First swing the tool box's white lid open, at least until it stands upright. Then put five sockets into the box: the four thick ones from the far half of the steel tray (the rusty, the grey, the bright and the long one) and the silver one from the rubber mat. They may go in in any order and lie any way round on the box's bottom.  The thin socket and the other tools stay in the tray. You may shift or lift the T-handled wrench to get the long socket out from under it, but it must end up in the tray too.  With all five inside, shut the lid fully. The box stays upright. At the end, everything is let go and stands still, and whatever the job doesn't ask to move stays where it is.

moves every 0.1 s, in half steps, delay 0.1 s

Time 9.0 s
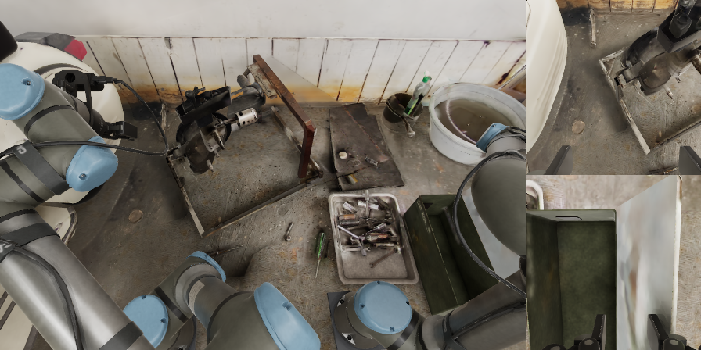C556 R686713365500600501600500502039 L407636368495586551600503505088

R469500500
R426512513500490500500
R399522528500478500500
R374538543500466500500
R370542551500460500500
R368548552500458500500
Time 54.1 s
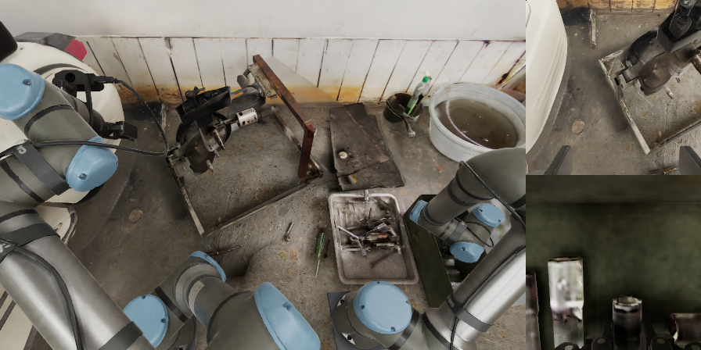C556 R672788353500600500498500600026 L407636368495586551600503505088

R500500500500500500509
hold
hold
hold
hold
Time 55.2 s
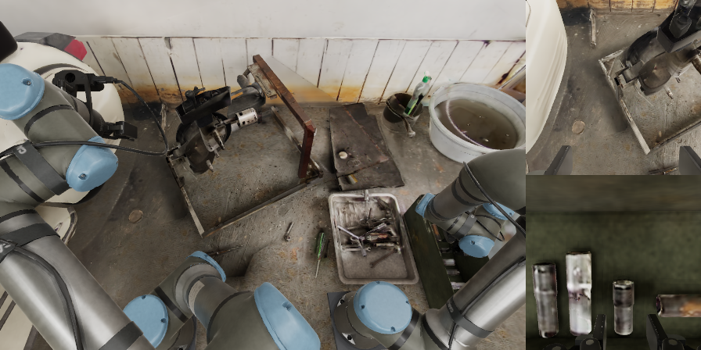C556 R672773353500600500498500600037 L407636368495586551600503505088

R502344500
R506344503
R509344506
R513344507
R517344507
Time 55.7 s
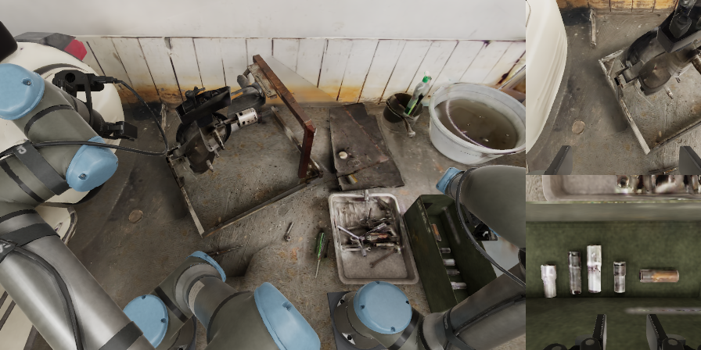C556 R673739354500600500498500600037 L407636368495586551600503505088

R519344508
R529350510
R539352509
R579386513
R609416515
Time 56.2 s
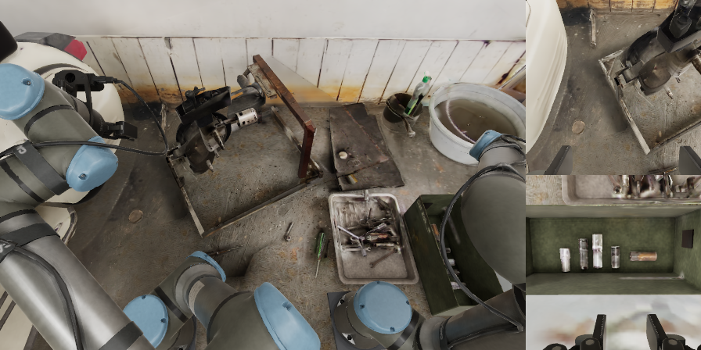C556 R679705356500600500498500600037 L407636368495586551600503505088

R628478514
R620512513
R578564507
R542588506
R506588501
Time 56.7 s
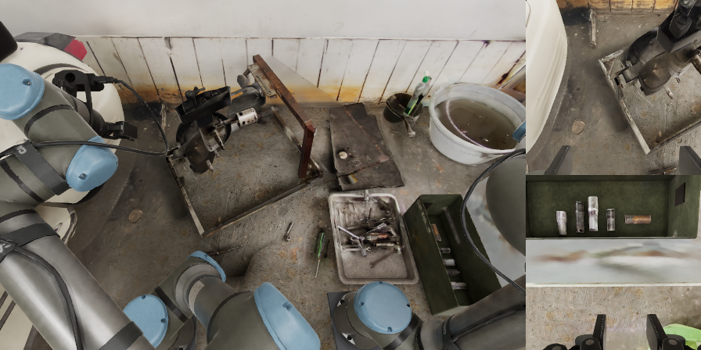C556 R703704359500600501498499600037 L407636368495586551600503505088

R500568500
R498534498
R498518498
hold
hold
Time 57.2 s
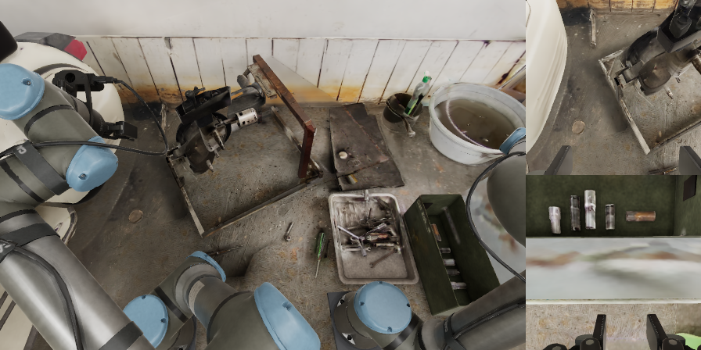C556 R703715359500600501498499600037 L407636368495586551600503505088

hold
R486496497
R472492497
R437482498
R414478500
R394486500
R392496500
R393516498
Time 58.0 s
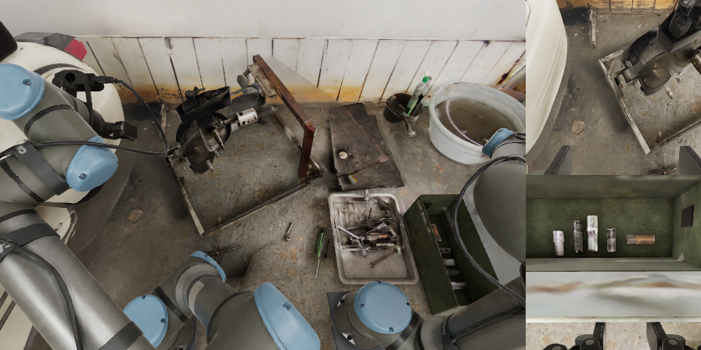C556 R687712358499600500498500600037 L407636368495586551600503505088

R394528498
R401546497
R407556499
R419572499
R427582500
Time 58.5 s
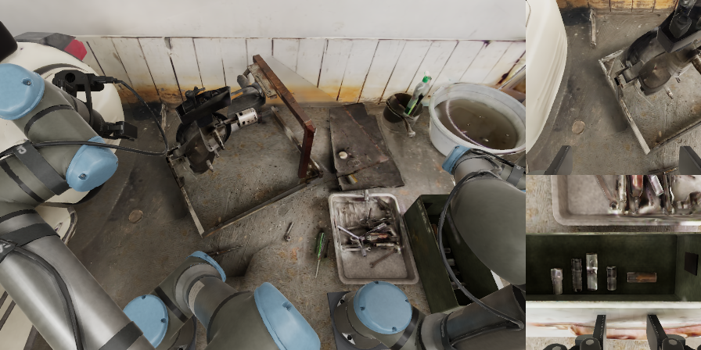C556 R664721358499600500498500600037 L407636368495586551600503505088

R445586500
R455588500
R474576499
R482566499
R494542499
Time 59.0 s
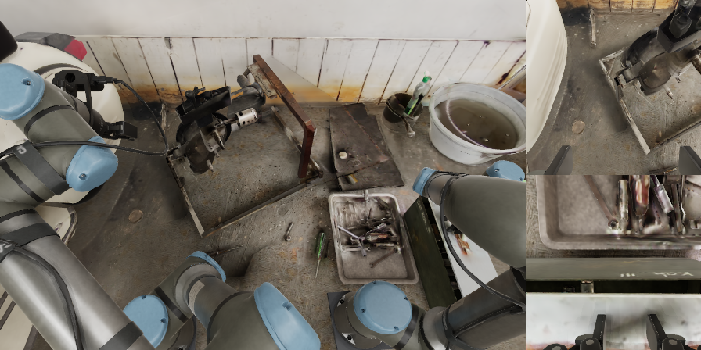C556 R653739358500600501498499600037 L407636368495586551600503505088

R496530499
R498514502
R498512500
R498504500
hold
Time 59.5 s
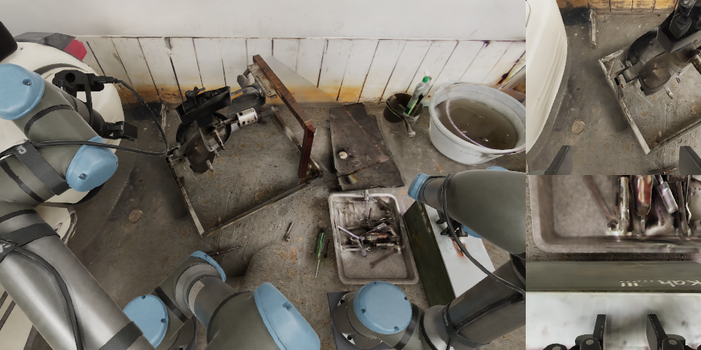C556 R653745358500600501498499600037 L407636368495586551600503505088

hold
hold
R498482500
R496464501
R489422502
R485394503
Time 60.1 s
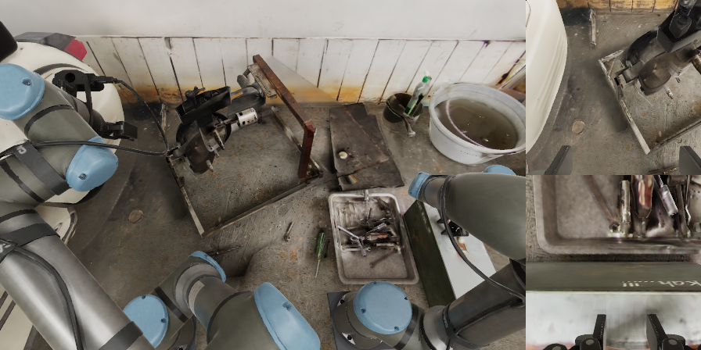C556 R652741357499600500498500600037 L407636368495586551600503505088

R487400502
R491428502
R498468502
R500484502
hold
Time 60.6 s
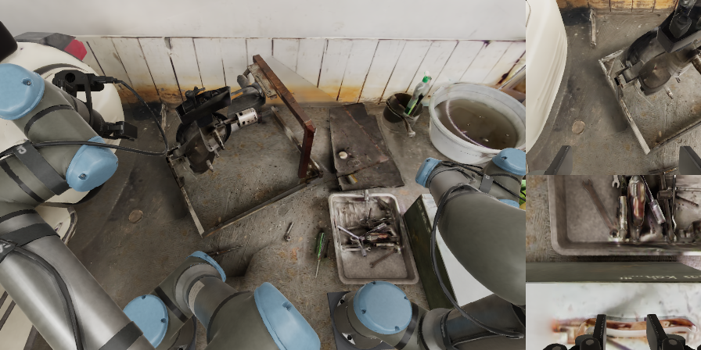C556 R649725358499600500498500600037 L407636368495586551600503505088

hold
hold
hold
hold
hold
